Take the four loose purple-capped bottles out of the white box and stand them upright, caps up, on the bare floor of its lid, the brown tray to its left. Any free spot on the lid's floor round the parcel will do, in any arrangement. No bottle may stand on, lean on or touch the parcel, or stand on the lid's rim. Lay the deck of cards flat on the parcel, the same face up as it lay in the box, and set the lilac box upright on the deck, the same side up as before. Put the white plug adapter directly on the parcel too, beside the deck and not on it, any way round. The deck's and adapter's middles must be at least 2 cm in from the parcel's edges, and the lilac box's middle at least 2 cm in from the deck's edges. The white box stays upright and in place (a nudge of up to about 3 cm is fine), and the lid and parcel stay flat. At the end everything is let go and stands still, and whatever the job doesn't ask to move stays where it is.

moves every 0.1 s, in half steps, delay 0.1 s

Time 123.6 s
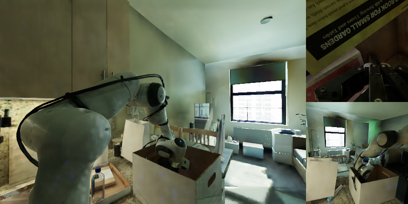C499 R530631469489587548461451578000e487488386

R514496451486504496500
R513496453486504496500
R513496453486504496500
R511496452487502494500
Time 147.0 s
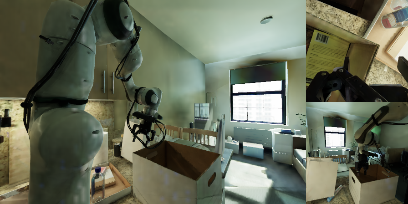C499 R480561429468594485409474534078e460437343

R573538476475514502500
R572542478476514500500
R571544480478512501500
R571548480478512501500
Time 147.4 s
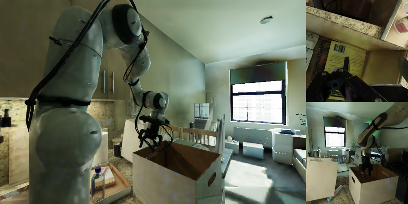C499 R491567422468592477412480542078e466439347

R572552478476512500500
R569552479477512498500
R571554480477512498500
R572556478478512499500
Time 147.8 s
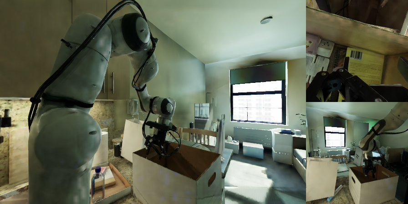C499 R500575416467590470414485549078e473443351

R571554480478512499500
R574556477478512499500
R576558478477512498500
R574556477478510496500
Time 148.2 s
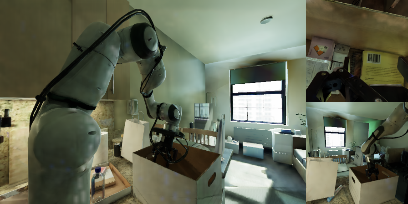C499 R509583410467587464417491555078e480448355

R574558477478510496500
R575560475478510496500
R573558476479510497500
R572562472479510497500
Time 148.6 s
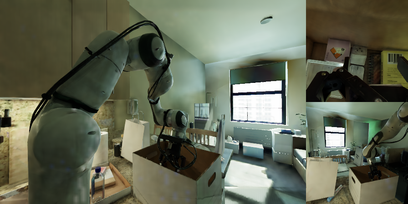C499 R519591404467584458420498559078e486454360

R571564471479510497500
R564564472479510497500
R550550481484506497500
R535546485486504498500
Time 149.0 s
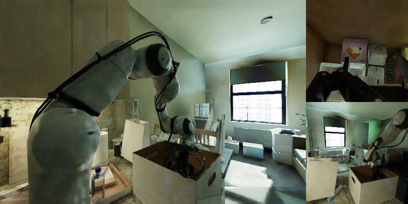C499 R527600397466582453422504563078e492461363

R526540488488504497500
R521536488490504498500
R520532489490502498500
R521530492493502497500
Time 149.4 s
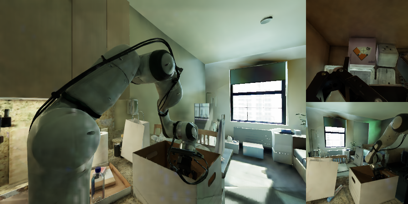C499 R529604394465580451424506564078e495465365

R520528494493502497500
R520528496495502496500
R521528497495500496500
R521528497495500496500
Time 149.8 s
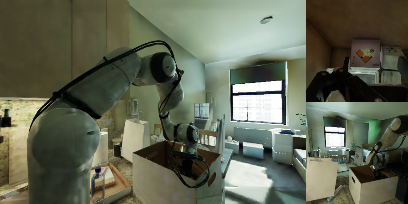C499 R529607392464578449424507565078e496467365

R521526498495500496500
R521522503495500496500
R520518505
R519516507
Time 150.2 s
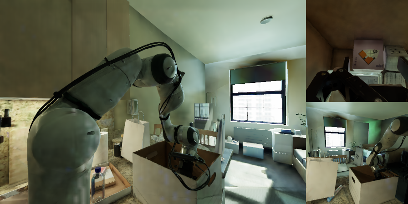C499 R530609390464578448424508565078e497468366

R518514508
R518514508
R518512508
R515512507
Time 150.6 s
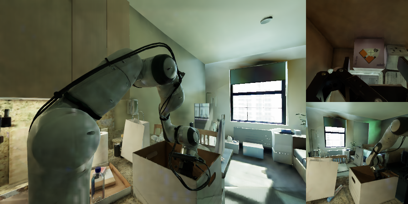C499 R530610391465578448424509565078e497469366

R511510505
R505506503
hold
R497496501
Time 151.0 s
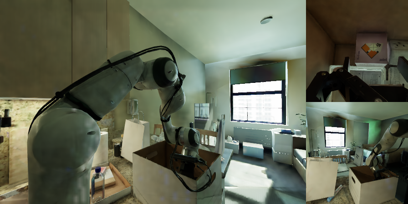C499 R532611391466578448424510565078e498471367

R498494499
R497494497
R497494497
R497494497
